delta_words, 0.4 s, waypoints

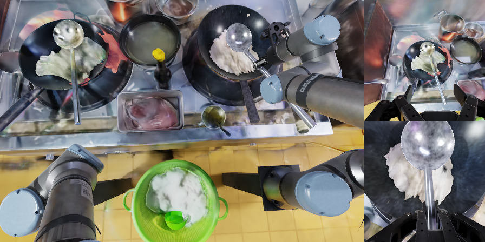R 336 693 433, -13 96 26, 89 0 46, 20. L -470 339 271, 1 88 47, 100 -2 3, 87. Camera 823, 2 97 26, 100 -3 0

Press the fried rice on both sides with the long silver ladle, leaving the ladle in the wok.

R left 4 down 11 away 4 tipaway 2 ccw 1 tipleft 1 close 20
